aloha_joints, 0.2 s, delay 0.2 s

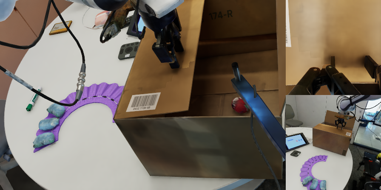R joints 9 22 -30 -103 12 122 60, 606 -198 286, -2 -2 -100, 100 7 -2, 55. Camera -4 -561 871, 56 48 -67, 31 -88 -36
[0.162, 0.391, -0.530, -1.798, 0.211, 2.122, 1.039, 0.63]

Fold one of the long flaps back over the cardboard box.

[0.145, 0.389, -0.513, -1.799, 0.233, 2.125, 1.008, 0.62]
